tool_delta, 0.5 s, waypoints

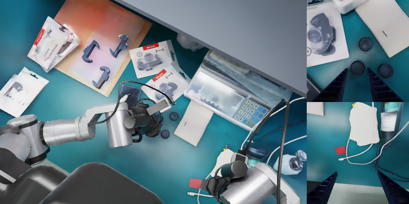R 207 954 -38, 0 100 0, 94 0 -35, 89. L 14 1074 215, 44 87 24, 49 0 -87, 45. Camera 1092, 0 97 25, 100 0 0

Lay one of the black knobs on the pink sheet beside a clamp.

R500500500500500500501 L503500497500500500455
